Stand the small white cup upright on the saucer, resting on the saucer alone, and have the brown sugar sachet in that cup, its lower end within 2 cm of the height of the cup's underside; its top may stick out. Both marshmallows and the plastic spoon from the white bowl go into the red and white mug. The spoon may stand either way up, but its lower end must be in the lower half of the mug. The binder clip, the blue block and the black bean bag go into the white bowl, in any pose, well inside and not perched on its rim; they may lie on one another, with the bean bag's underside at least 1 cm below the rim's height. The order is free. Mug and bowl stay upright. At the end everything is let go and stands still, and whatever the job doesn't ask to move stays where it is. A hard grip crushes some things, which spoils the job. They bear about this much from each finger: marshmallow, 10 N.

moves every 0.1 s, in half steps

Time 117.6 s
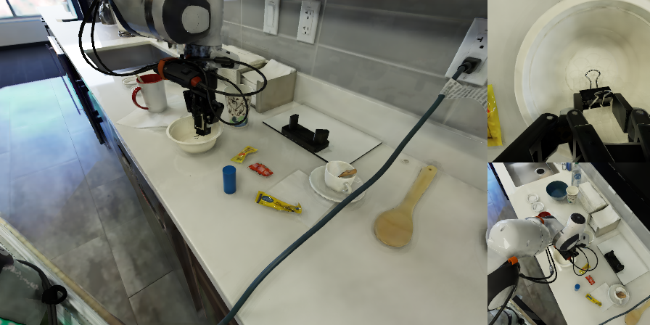C540 R470593394490599492426498567032e427455319

R504538506501500492490
R505534504500500494490
R505528504500500494490
R504522506500500494490
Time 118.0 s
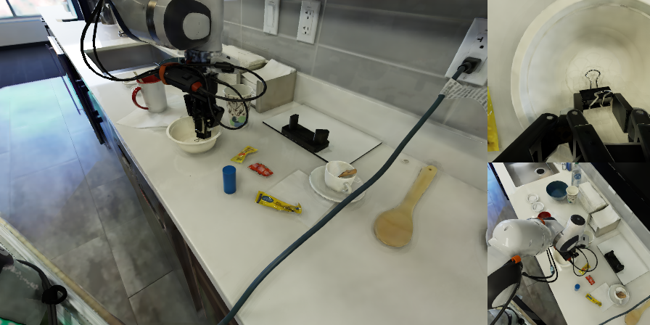C540 R470595393490599491426498567032e428456320

R504518506501500492490
R506516506501500492490
R502514505
R499510502
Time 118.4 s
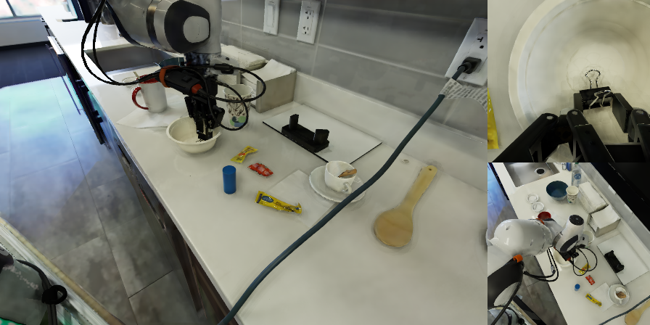C540 R470597394493599492426500567032e428456321

R497506501
R500500500
hold
hold
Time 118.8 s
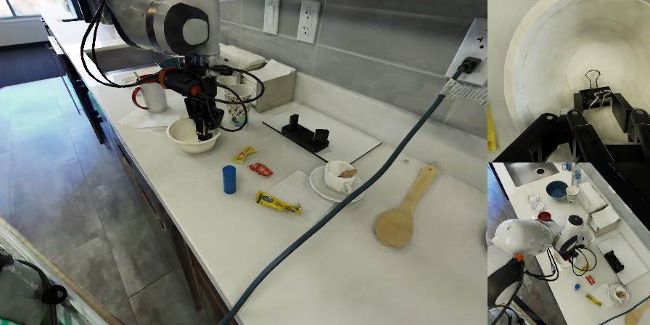C540 R470597395493599492426501567032e428456321

hold
hold
hold
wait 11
R499502497499500502514
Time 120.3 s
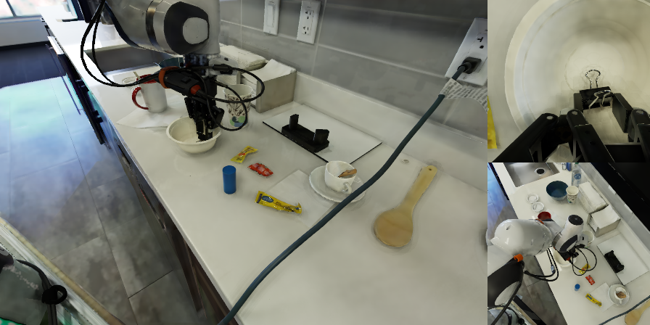C540 R470597395493599492426501567032e428456321

R499502497499500502513
R499502497499500502513
R499502497499500502507
hold
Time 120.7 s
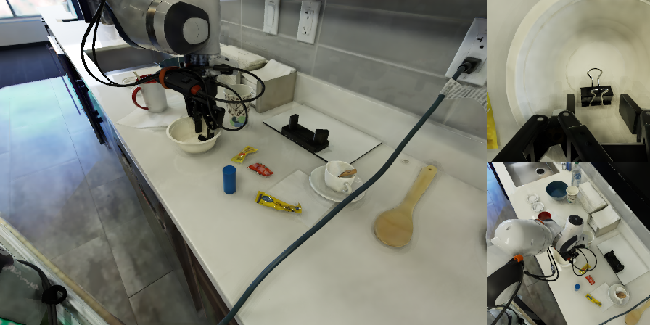C540 R470597395493599492426501567045e428456321

hold
hold
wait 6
R499472502
R499442502
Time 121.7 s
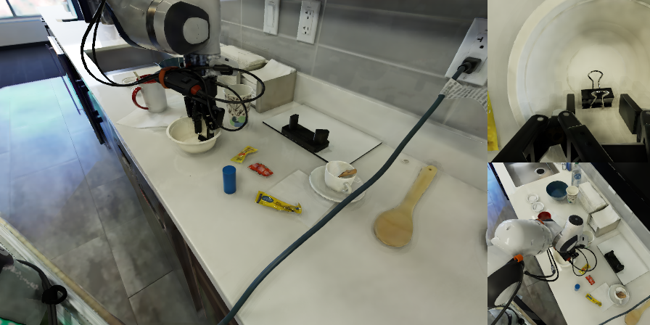C540 R470597394493599491426501567045e428456321

R500404513503502499500
R500374525503506499500
R495388551506514496500
R491416575506520494500
